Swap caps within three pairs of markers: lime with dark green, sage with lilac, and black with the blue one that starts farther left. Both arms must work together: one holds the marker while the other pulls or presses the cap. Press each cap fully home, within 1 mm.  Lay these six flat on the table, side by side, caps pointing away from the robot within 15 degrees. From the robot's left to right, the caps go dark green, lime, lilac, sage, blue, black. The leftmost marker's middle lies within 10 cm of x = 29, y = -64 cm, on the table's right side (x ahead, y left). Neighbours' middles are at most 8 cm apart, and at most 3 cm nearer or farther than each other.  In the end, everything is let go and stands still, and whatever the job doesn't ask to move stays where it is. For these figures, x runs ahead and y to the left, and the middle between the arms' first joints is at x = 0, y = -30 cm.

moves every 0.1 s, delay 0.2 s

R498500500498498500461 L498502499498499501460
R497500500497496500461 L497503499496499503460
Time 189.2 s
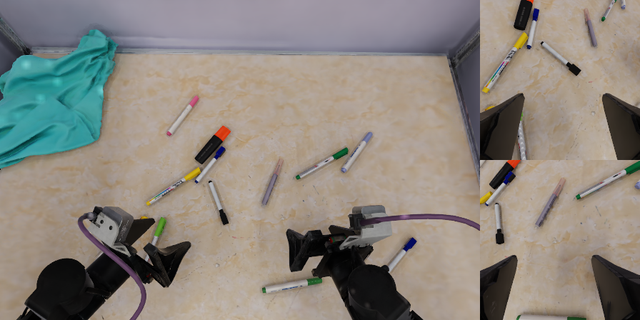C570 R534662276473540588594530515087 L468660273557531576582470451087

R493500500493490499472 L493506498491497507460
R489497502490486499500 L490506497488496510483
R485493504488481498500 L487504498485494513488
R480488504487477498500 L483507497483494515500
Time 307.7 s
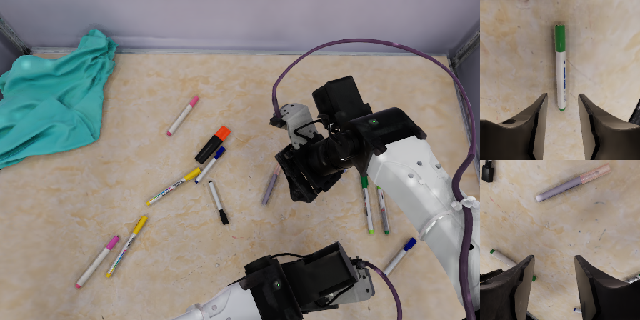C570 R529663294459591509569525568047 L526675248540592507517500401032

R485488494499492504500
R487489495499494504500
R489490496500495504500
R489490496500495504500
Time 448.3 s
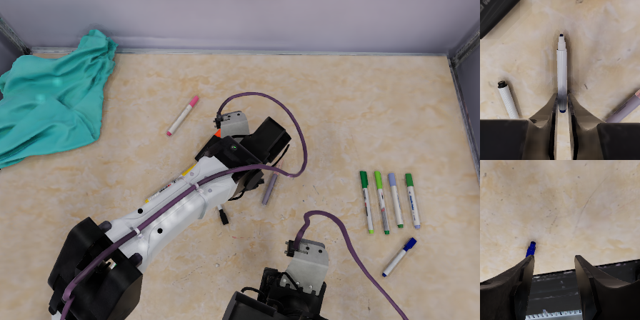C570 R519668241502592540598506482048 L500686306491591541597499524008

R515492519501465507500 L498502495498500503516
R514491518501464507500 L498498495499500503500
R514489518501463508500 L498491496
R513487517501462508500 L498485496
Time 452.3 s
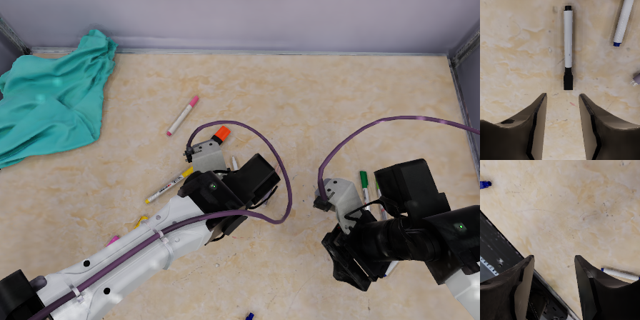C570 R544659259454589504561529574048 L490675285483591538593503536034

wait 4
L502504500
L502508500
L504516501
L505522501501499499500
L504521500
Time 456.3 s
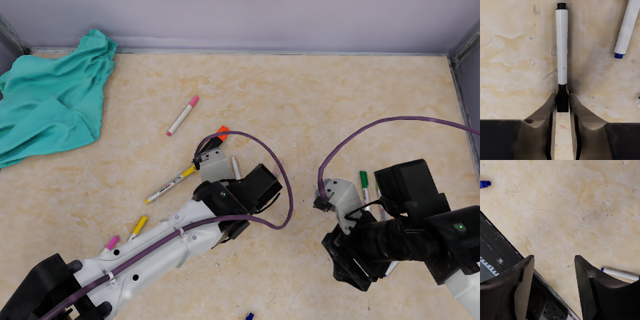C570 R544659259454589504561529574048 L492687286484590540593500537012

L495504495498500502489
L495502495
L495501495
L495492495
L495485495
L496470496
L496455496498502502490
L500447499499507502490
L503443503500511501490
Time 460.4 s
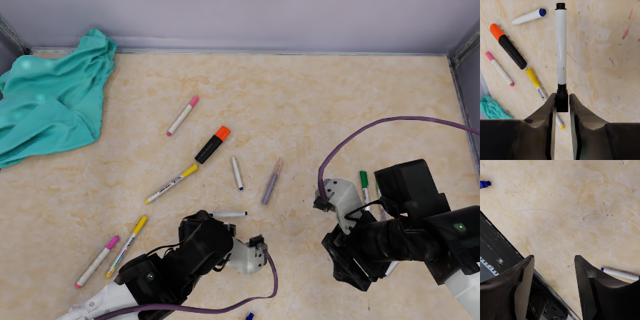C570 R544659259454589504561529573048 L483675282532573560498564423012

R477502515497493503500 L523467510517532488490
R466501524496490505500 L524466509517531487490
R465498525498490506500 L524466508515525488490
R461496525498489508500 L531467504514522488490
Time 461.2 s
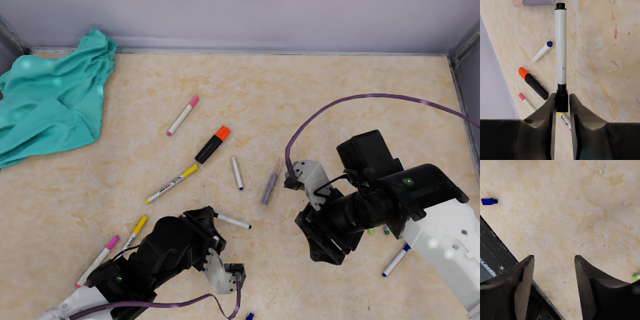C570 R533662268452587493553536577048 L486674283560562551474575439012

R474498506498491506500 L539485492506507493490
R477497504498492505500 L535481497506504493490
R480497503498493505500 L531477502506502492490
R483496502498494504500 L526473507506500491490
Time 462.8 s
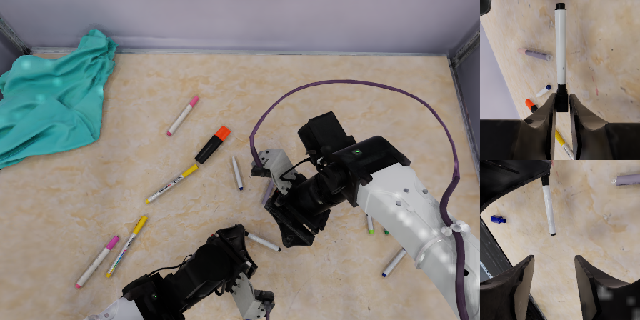C570 R522665273448584484543542580048 L501677275564561547468576444012

R495498497499498502500 L511482505503501494490
R498498497 L506490502502501496490
R500499498 L502496499
L501498498
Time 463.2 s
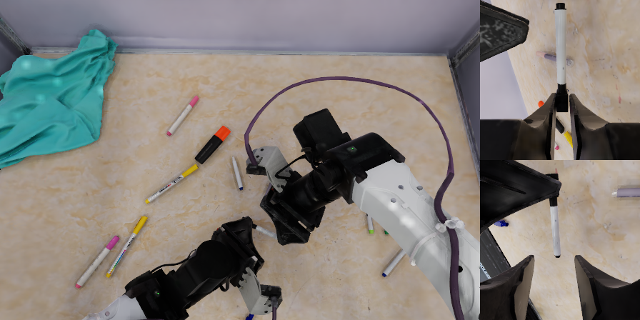C570 R520664274446583483540542581048 L505671277568555549473580447012

L500500498
L499501497
L499501498
L499501498
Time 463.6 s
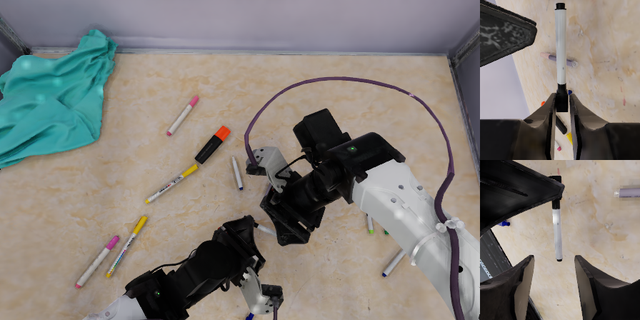C570 R520664273446582483540543581048 L506670277569553549474581448012

L499501498
L499501498
L498501498
L498501499
L498501499
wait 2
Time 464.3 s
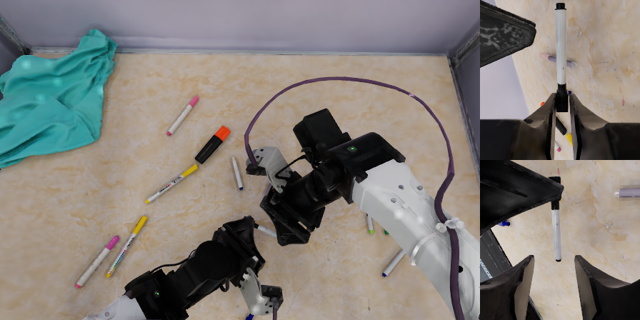C570 R520664273446582483540543581048 L506670277569553549474581448012

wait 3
R498504500500499500500
R495508500
R493512500500498501500
R492513500
R493513501
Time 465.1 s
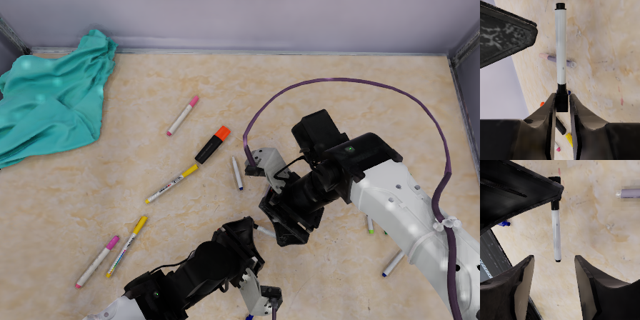C570 R519665273446582482539544581048 L506670277569554549474581448012

R493513500
R495513499
R496515496
R496516495
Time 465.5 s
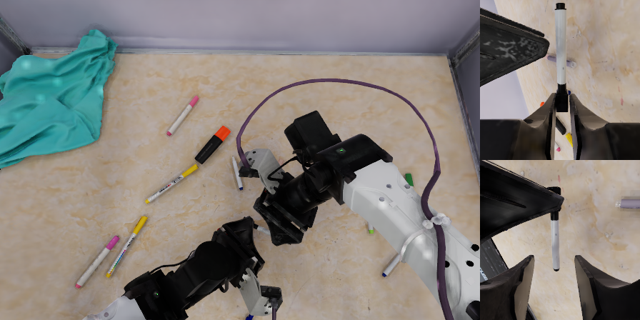C570 R517666274446582482537542583048 L506670277569554549474581448012

R496516495
R497513496
R499511497
R501509497
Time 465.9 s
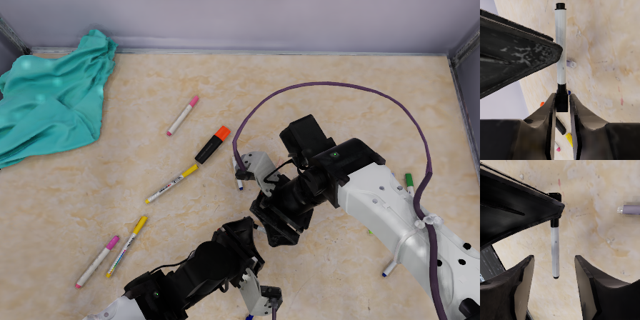C570 R516668273446582482537542583048 L506670277569554549474581448012

R501509496
R502509496
R501507497
R500503499
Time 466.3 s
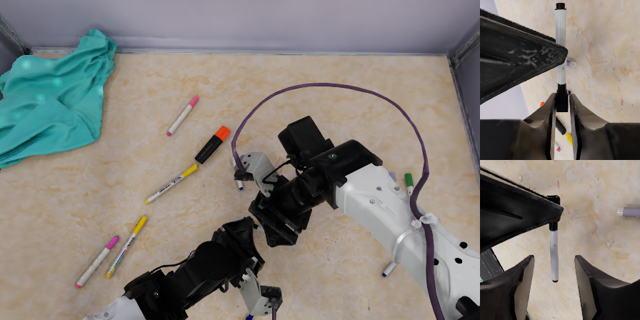C570 R515670273446582482537543583048 L506670277569554549474581448012

hold
hold
hold
hold
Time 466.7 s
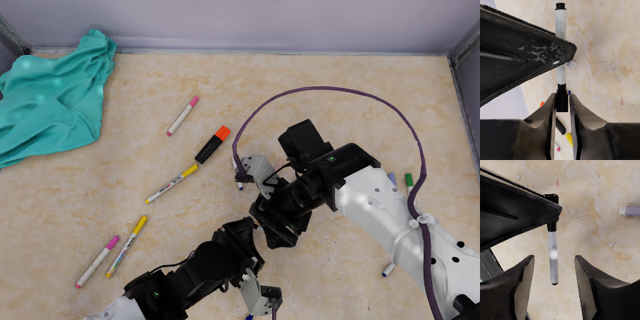C570 R515671273446582482538543582048 L506670277569554549474581448012

hold
R501500499500499500460
R501500499500499500460
R501500500500499500464
R501500499500500500492
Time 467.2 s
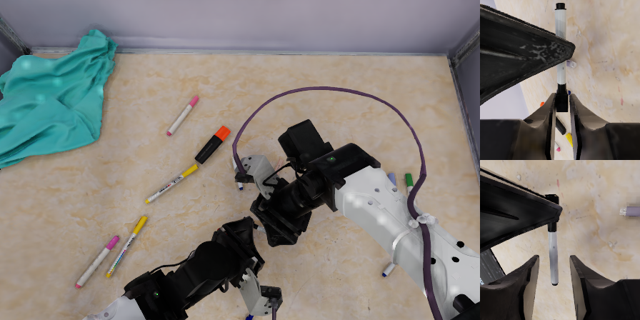C570 R515671273446582482538543582023 L506670277569554549474581448012

R501500500500500500493
R501500500500500500493
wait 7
L499500501
R500499500500499499493 L497500501500499501490
R500499500500499498493 L494500502
R501499500499498497493 L492499503500498502490
R501499501500499497493 L492500503
R501499503500499497493 L490500504501497502490
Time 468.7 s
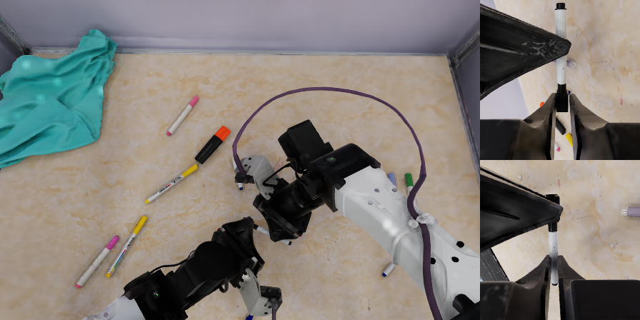C570 R515671272445582481537544582008 L506670277569554549474581448012

R501499503501499496493 L488500506501497502490
R502499504501499496493 L487500507501497502490
R502500504501499496493 L487501507501497502490
R504501503501500496493 L487502507501497502490
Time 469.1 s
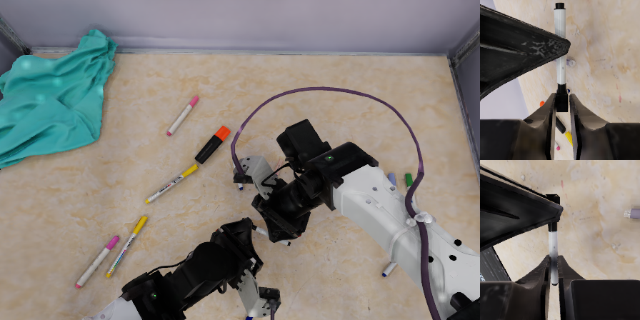C570 R514671272445581480536545582008 L505670276569554548473581448012

R505502501500500497493 L488503505500498502490
R505502501500500497493 L489503505500498502490
R504502501 L490503506500497502490
R504502500 L490503506501497503490
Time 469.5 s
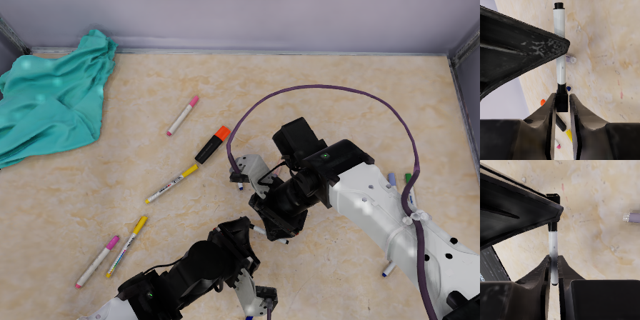C570 R514670273446582480535544583008 L504670277569554548474581448012

R504502500 L490503506501497503490
R504502500 L490503506501497503490
R504502500 L490503506501496503490
R504502500 L491503506500496503490
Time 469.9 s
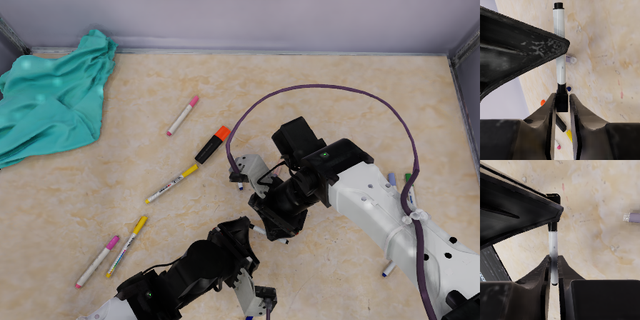C570 R514670273446582479535544583008 L504669277570554548473581448012

R504502500 L491503505500496502490
R504503499 L491504505500496502490
R504502499 L492504504500497502490
R505503498 L493504504500497502490
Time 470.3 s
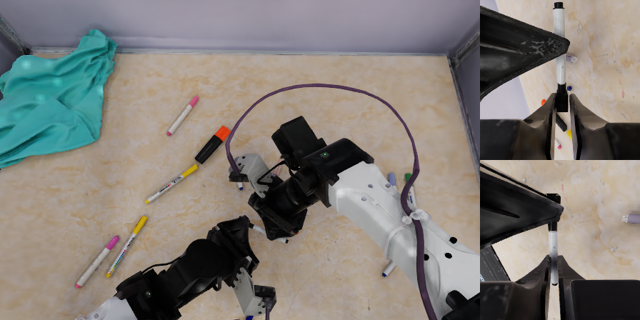C570 R513670273446582480535544583008 L503669277569553548473581448012

R505503498 L494504503500497502490
R505502497 L494504502500497502490
R505502497 L495503502500497502490
R505502497 L495503502500498502490
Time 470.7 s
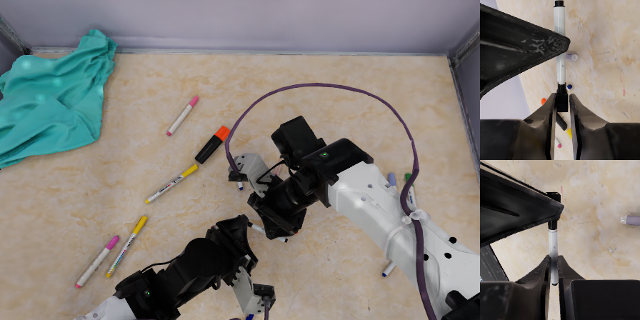C570 R513670273446582480535543583008 L503669278569553549474581448012

R494498499499501504493 L509497495500504498490
R485495501500500509493 L519493490500508495490
R483494501501500510493 L519493491499508495490
R484494500500500509493 L518493492499507495490
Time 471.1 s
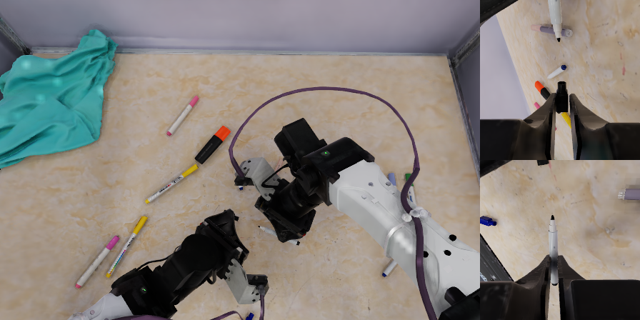C570 R519672272456587479540540582008 L496672281560557555473580446012

R485494500500500509493 L516493493500506495490
R488494500500500507493 L513493497500504496490
R491494499500500505493 L508493500501502497490
R495496499499500503493 L504495502
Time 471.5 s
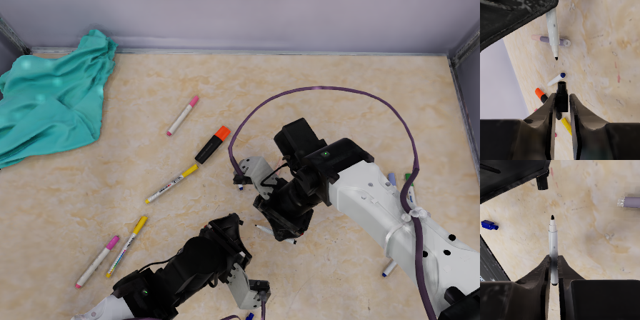C570 R517672273452585480538541583008 L499672279564557552472580447012

R498497498 L503496503
R499497499 L502496503
R501498499 L501498502
hold
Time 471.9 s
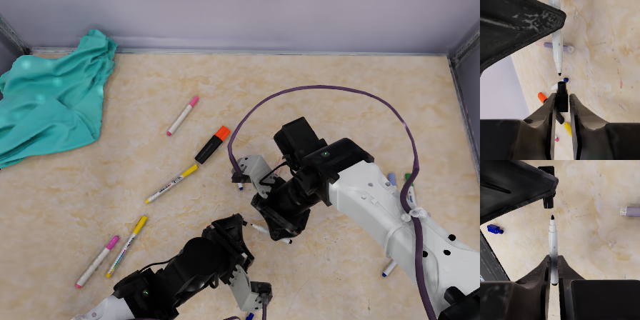C570 R515671273449583479537543582008 L500670279566555551473581447012

L498502500
L498502500
L498502500
L498502500
L498502500
L498502500
L499502500
L499502500
R501499501 L496502501
R502499500502501500493 L493502503499501500490
R505499499502501501493 L490502504
R508500497 L488502504499502499490
R509503496 L489502503
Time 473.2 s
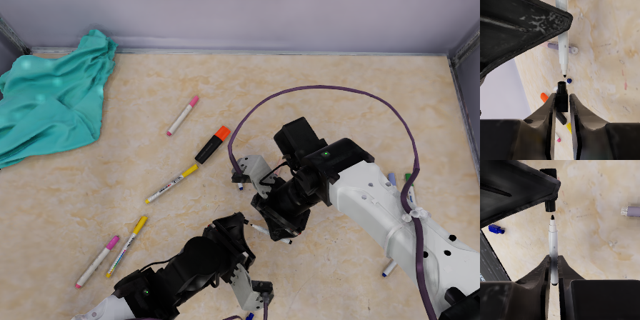C570 R515671273448583479537543582008 L501670279567554551474581448012

R508505497500501501493 L491502499
R504506500 L494502494496501501490
R499505501501502501493 L494501490494499502490
R493504503501502502493 L493499483488496505490
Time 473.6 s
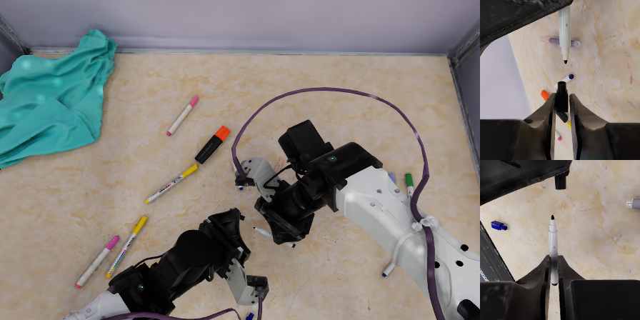C570 R517670271448583480537543582008 L499669281567554551474581448012

R491504504501503502493 L492497478482493506490
R493504503501503502493 L493495474477490507490
R494504502 L489498471474487508490
R495504501 L484507468471486511490
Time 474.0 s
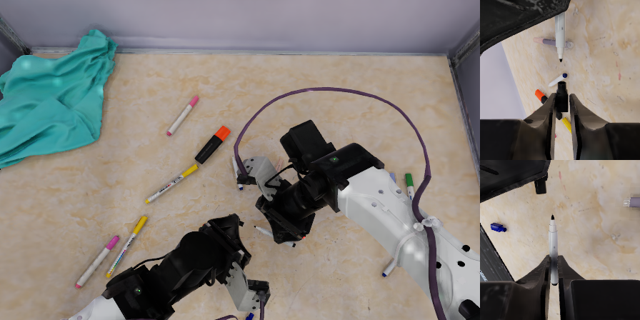C570 R517670272448583481539543581008 L499667277565560547473576441012

R496504500 L480514464469485512490
R496504499 L479516463468485512490
R497503499 L479516462468485511490
R497501499 L480517462468485511490
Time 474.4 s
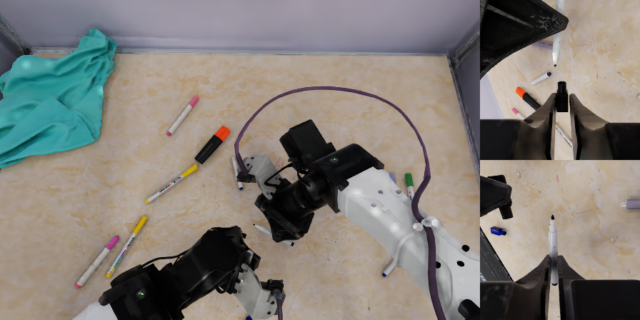C570 R516670272447583483541543581008 L499663270557572539477560423012

R498500500 L481520460467486510490
L483528458466487509490
L484532456465487508490
L486538458467488506490
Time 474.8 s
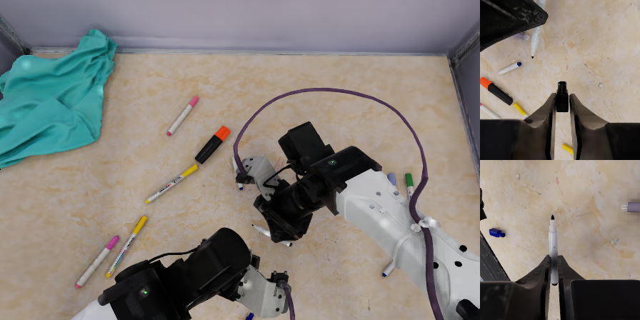C570 R516671272446583483540543581008 L496664263549583527485539409012

L489542461469489505490
L491543470475491503490
L490547474480493503490
L490546481485496503490
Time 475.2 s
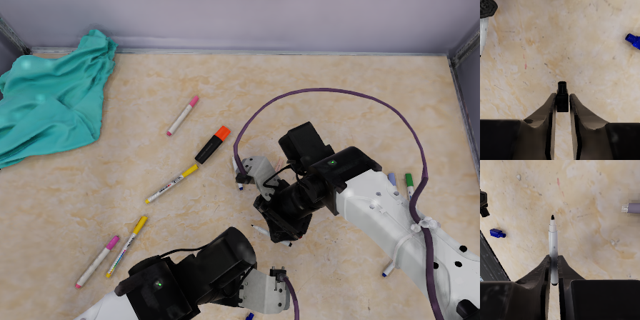C570 R515671272446582483540543581008 L495671254544589510494514401012

L493540487490497502490
L495530492493498501490
L495525494494498501490
L494519494494498501490
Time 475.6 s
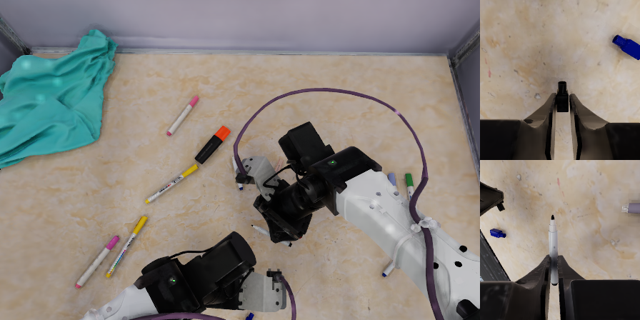C570 R515671272446582483540543581008 L494682249542591503497504400012

L493516493494498501490
L491514492494498502490
L490513492494499503490
L490512492494499503490
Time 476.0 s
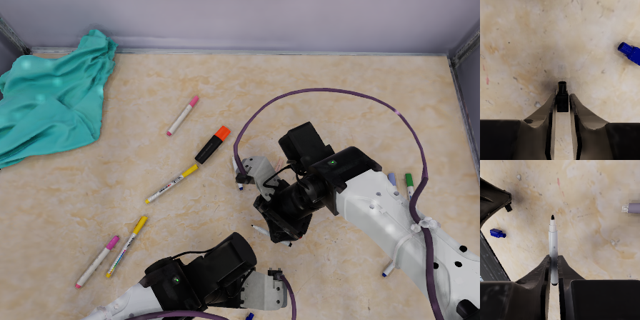C570 R515671272446582483540543581008 L495684250543590503497505400012

L490511491493499503490
L490509492494499503516
L492505494495499503516
L493497494496499502515
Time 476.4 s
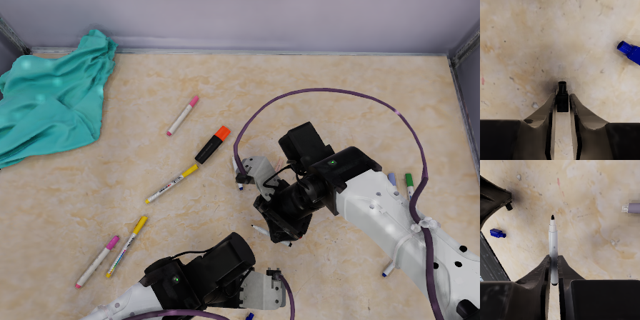C570 R515671272446582483540543581008 L494685249543590502498503400013

L493491494497499502500
L495477495497498502500
L498463496498497501500
L504452495499491500507
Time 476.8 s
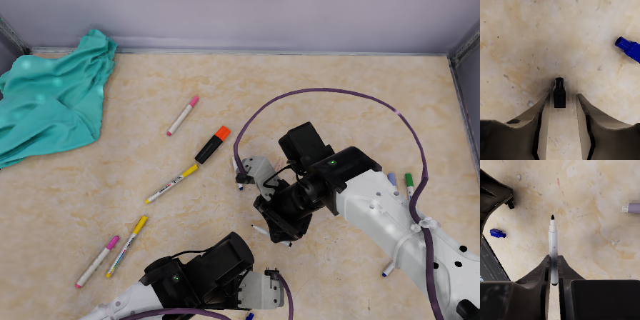C570 R515671272446582483540543581008 L493686248541591500499501400027

L507447493500485499507
L506457488500478500505
L504469485500474502500
L504480486500470503500
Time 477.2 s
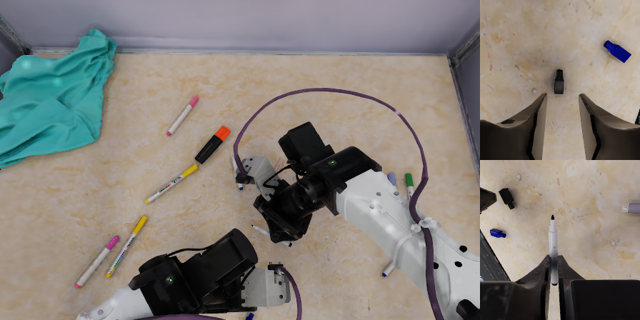C570 R515671272446582483540543581008 L495674248543590502507499400034

L505484489500468503500
L507486492502467501500
L509487493502466500500
L509490493503466501500
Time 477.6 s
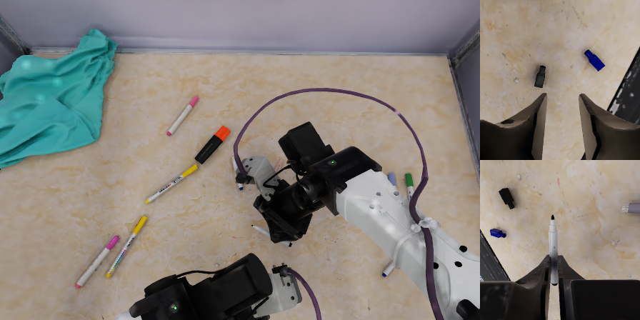C570 R515671272446582483540543581008 L498670242539592510530497405034

L510491494503466501500
L510497494503466501500
L508504494503465502500
L505509496503469503500
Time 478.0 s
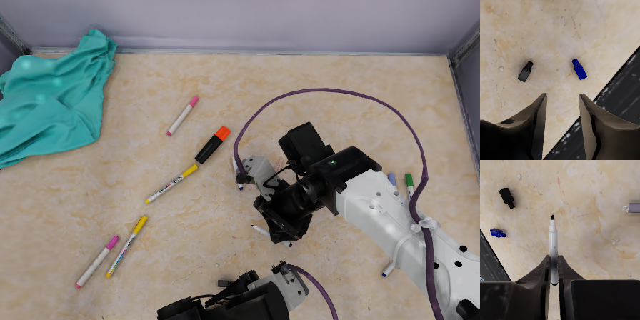C570 R516671272446582483540543581008 L502668238535591520556497417034

L504508499503474502500
L503505502504479501500
L502503503505483501500
L502501503505487501500
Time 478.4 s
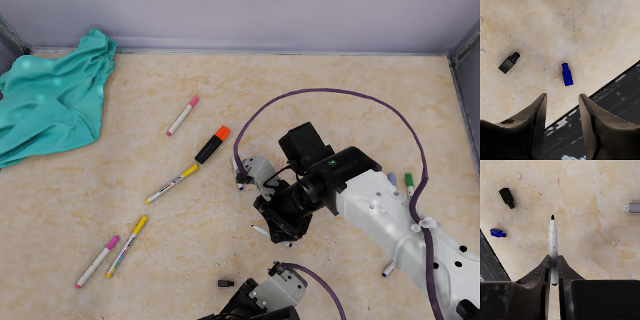C570 R516671272446582483540543581008 L504672234527592527575498434034

L502502503505489502500
L502503503505490502500
L502503503505491502500
L502501503505493502500
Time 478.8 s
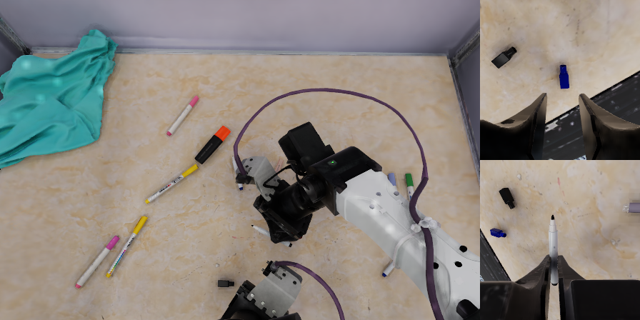C570 R516671272446582483540543581008 L505674233523592530582498443034

L501498505505495501500
L501496506505497501500
L501495506505498501500
L501495506505499501500
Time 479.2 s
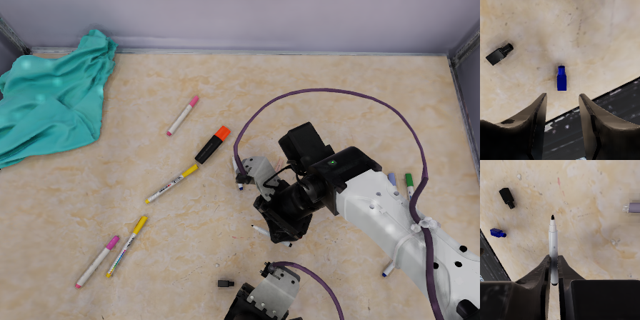C570 R516671272446582483540543581008 L505676233521593531585498448034

L501495506505499501500
L500496505504499501500
L499497503503499502500
L498499502
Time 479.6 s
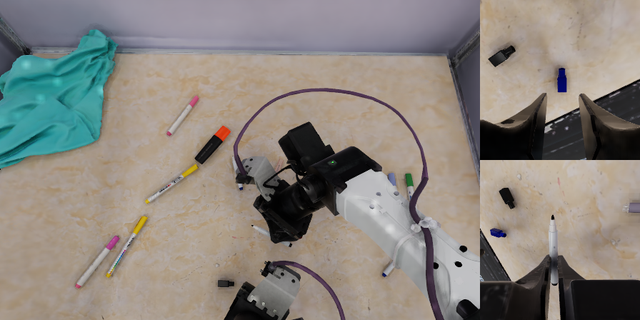C570 R516671272446582483540543581008 L506675234521592534586499449034

L497501500
L498501500
L498501499
hold
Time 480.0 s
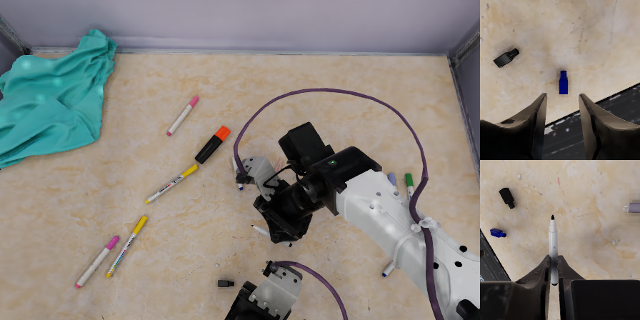C570 R516671272446582483540543581008 L506675234520591536586501449034

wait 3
L500504498
L499508497499499499500
L498517495499497499500
L497523493500496500500
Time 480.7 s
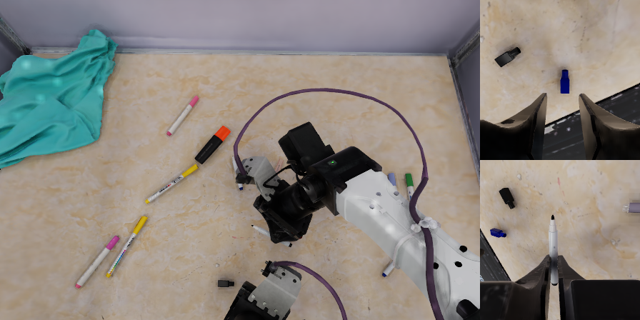C570 R516671272446582483540543581008 L506675234519591536586502450034

L496523494500497500500
L498522496
L499518499500497499500
L499517500
